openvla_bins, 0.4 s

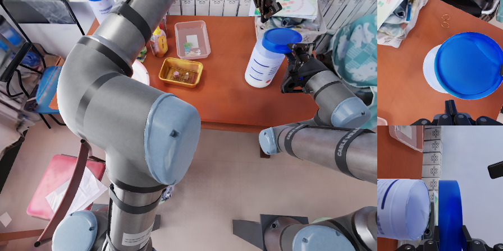R 341 -255 655, -16 -77 62, -6 -62 -78, 28. L 248 -350 632, 33 27 90, 40 82 -40, 2. Camera 770, -4 -41 -91

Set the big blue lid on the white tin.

128 128 128 128 128 128 1 130 129 129 127 125 129 1
